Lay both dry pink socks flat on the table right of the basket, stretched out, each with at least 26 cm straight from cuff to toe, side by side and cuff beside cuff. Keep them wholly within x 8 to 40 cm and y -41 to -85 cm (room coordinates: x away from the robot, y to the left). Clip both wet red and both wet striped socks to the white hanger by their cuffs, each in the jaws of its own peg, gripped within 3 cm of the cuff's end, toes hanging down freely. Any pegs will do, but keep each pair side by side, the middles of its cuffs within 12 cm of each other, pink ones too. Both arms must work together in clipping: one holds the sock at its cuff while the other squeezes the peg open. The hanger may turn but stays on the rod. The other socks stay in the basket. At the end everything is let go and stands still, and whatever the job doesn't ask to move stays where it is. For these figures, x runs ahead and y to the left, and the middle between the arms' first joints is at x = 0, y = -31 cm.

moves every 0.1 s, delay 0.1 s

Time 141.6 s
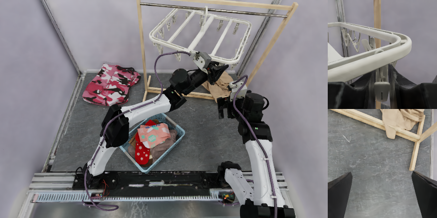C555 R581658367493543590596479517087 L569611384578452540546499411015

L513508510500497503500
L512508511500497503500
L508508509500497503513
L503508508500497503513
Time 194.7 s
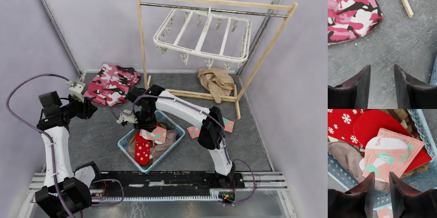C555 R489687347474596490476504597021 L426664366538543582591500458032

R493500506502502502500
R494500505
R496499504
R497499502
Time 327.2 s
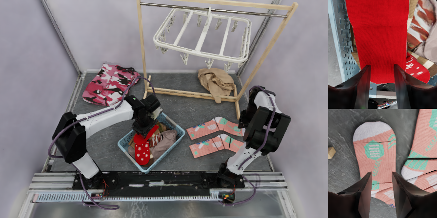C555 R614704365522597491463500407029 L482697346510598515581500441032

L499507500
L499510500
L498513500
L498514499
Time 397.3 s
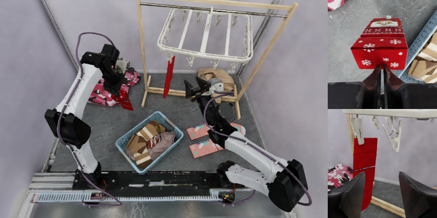C555 R535627377466462586593499537049 L451665384513593534594499467003

L504494540516505493500
L505491538516505493500
L504491536516504493500
L504493535514504494500
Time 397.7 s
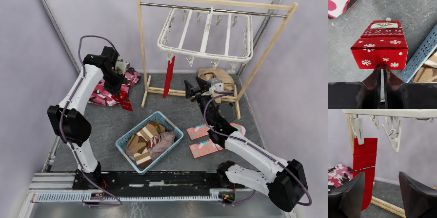C555 R535627377466462586593499537049 L450670388514593534594499466003

L504491533514504494500
L505488533514504494500
L505487531515503494500
L505487530514503494500
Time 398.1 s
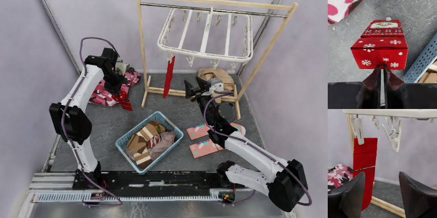C555 R535627377466462586593499537049 L449673391514593534594498465003

L505488530514503494500
L506486530514503494500
L506484528514503494500
L507482526514503494500
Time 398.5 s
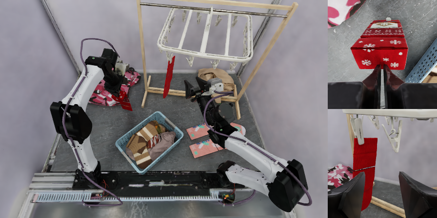C555 R535627377466462586593499537049 L448675392514593534594498465003

L507481525514503494500
L507481524514503494500
L507481524514503494500
L506481523513502495500
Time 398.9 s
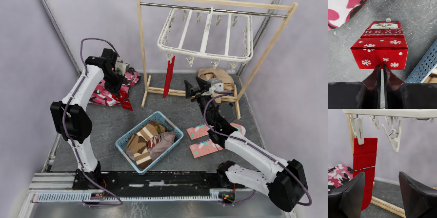C555 R535627377466462586593499537049 L449675393516592535593498464003

L506483519512502496500
L504484515510501497500
L503486511508501498500
L501488506505500499500
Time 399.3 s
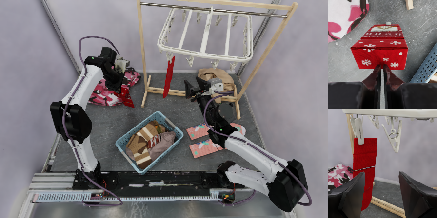C555 R535627377466462586593499537049 L451673398521589541592496462003

L500489502504500500500
L499491500
L499494499
L499497499
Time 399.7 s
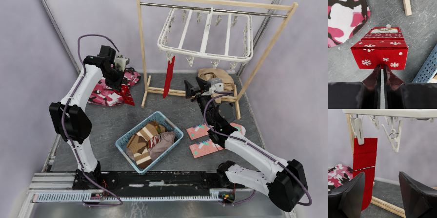C555 R535627377466462586593499537049 L451670399521587545592497462003

hold
L499503499
L499504499
L499504499
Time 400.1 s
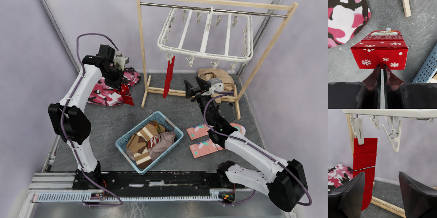C555 R535627377466462586593499537049 L451669399521587545592497462003

L499504499
L499504499
L499504499
L500504499
L500504499
L500504499
L500504499
L497512495498499501500
L494520491498499502500
L489527479497499503500
L485525470498499503500
L483512465
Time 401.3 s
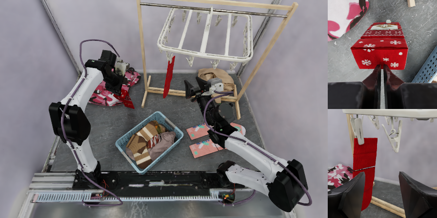C555 R535627377466462586593499537049 L448680392518591537593497462003

L482502464504499501500
L483501465503500501500
L484505465501500501500
L485510463499501501500
